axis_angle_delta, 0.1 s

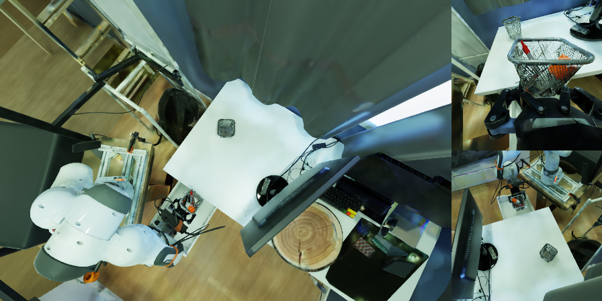R 367 4 72, 37 75 -56, 83 -53 -16, 75. Camera 543 128 1143, -2 16 -99, 99 13 0

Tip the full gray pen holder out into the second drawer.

position: -1.9 -4.2 -1.3; rotation: -0.15 0.99 0.01 4.9; gripper: 3.4
